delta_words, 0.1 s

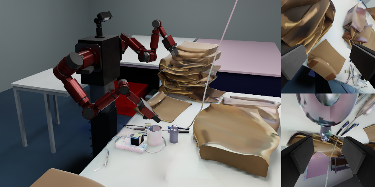R 98 701 1485, 70 71 13, -18 0 98, 49. L 278 447 2176, 51 84 -20, 19 -33 -93, 78. Camera 866, 0 34 94, 100 0 0

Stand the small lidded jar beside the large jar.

R left 35 down 17 near 6 cw 1 close 1
